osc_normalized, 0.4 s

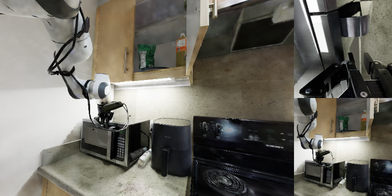R 637 267 257, 33 15 -93, -93 20 -30, 24. Camera 74 -257 399, 92 37 8, 37 -93 3

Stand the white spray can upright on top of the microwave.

[-0.306, -0.145, 0.043, 0.199, 0.034, -0.275, 0.44]
